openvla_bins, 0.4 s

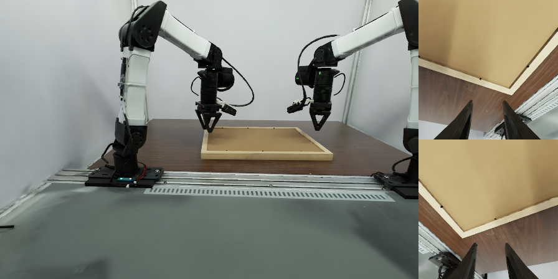R 399 -51 814, 1 96 29, 45 -27 85, 44. L -6 -44 808, -4 96 28, 37 27 -89, 49. Camera 303, 0 -95 -31

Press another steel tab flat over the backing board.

128 146 129 127 132 129 117 128 145 130 128 125 127 132
